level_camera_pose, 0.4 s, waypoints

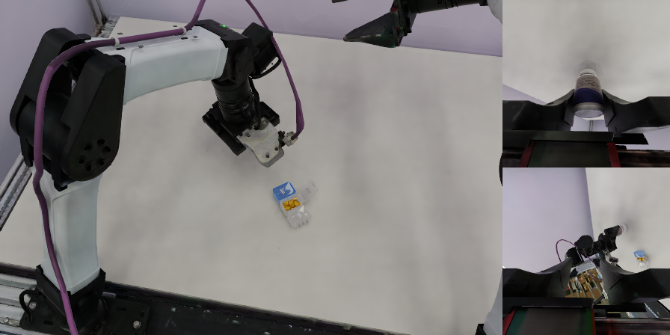R 146 399 544, -83 43 35, 37 90 -23, 58. L -37 628 508, 13 99 9, -76 16 -63, 50. Camera 699, -1 84 55, 100 1 0
R536600386417543535537590477058 L491657377513599509424516437050

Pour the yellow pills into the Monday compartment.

R536599386417543535537590477058 L490657377504600504424506435007
